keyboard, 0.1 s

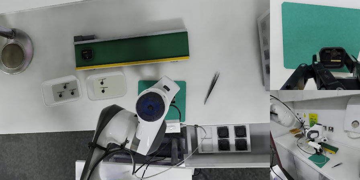R -57 849 -47, -2 100 0, -100 -2 -7, 50. Camera 917, -17 99 -1, 99 17 0

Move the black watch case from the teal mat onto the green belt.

> a23 r2 w19 x41
